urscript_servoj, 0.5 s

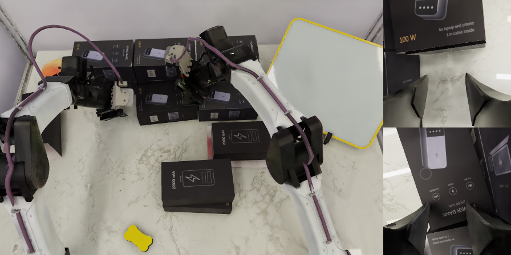R joints 25 147 141 -53 -35 -42, 493 24 96, 12 71 -69, 98 -19 -2, 50. L joints 0 124 90 -34 44 88, 482 215 48, 26 -70 -67, -94 -4 -33, 51. Camera -14 -11 850, 46 2 -89, 1 -100 -2
servoj([0.4427, 2.5723, 2.4692, -0.9297, -0.6089, -0.7392]) # right
rq_move(107) # right
servoj([0.0075, 2.1613, 1.5630, -0.6021, 0.7657, 1.5348]) # left
rq_move(105) # left

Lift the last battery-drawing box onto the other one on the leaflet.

servoj([0.3775, 2.0680, 1.8753, -0.9276, -0.7115, -0.9390]) # right
rq_move(106) # right
servoj([-0.0467, 1.7858, 1.3100, -0.8020, 0.7614, 1.3996]) # left
rq_move(107) # left
